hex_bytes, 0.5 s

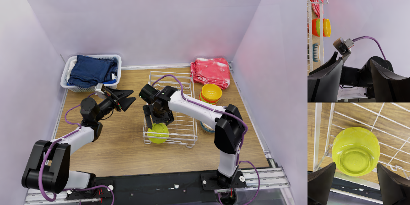R 23 770 392, -10 97 22, 96 3 27, 74. L -102 633 468, 70 -6 71, -10 -100 1, 50. Camera 896, 0 83 56, 100 0 0

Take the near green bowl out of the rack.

7DA7FB85980080080021E8008008008008008006A3
